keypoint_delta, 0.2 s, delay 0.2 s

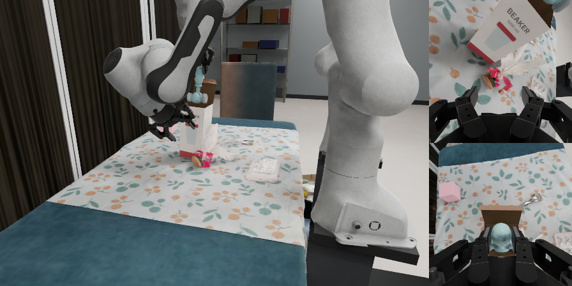R -53 108 1074, 9 88 46, 93 8 -35, 29. L -102 286 899, 42 71 56, 84 -54 6, 65. Camera 437, 0 34 94, 100 0 0

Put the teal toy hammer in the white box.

R497568499522501491468497511 L500500500504498500496502500
